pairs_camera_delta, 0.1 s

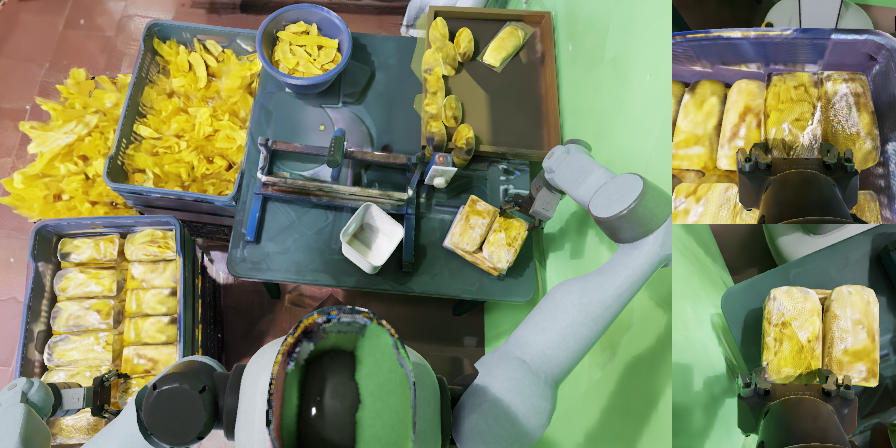R 465 -2 1277, -6 39 92, -87 -46 14, 74. L -535 440 1268, 34 25 91, 9 95 -29, 76. Camera 1297, 1 -29 -96

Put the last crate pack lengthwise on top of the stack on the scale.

R: position x=+0 y=+2 z=+0 rotation rx=-0.1 ry=+0.1 rz=-0.1 grip=+15 | L: rotation rx=+0.0 ry=+0.0 rz=-0.1 grip=-41
